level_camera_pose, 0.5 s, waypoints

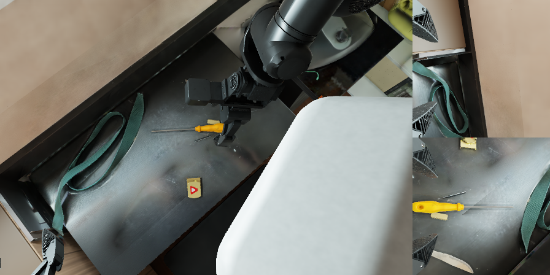R 19 813 243, -32 95 -2, -5 0 100, 88. L -356 654 -38, -38 60 71, 88 0 47, 92. Camera 877, 0 97 24, 100 0 0
R505703311468595498495500600088 L411663241462560571588500547092

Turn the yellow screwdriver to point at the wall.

R498713311482598499495500600028
